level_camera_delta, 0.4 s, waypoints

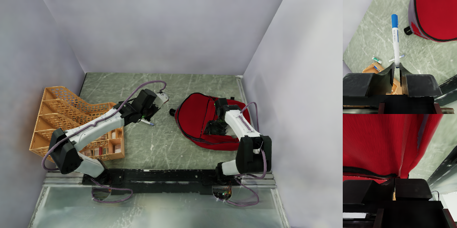R 219 877 411, -10 99 1, -10 0 -100, 3. L -82 769 481, 33 70 63, 69 27 -67, 14. Camera 960, 3 85 52, 100 -3 0

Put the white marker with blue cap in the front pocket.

R510498500499479501497 L500500500500500500486
